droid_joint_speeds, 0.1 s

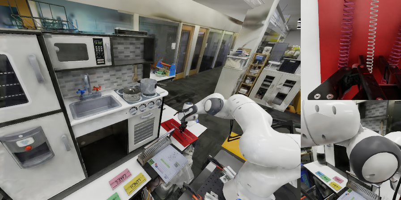R joints -41 84 10 -61 -17 143 -26, 579 -393 18, -1 0 -100, 3 100 0, 27. Camera 79 524 907, 66 -58 -48, -63 -77 6

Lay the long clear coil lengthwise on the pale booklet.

[0.00, 0.00, 0.00, -0.01, 0.00, 0.01, 0.00, 0.68]
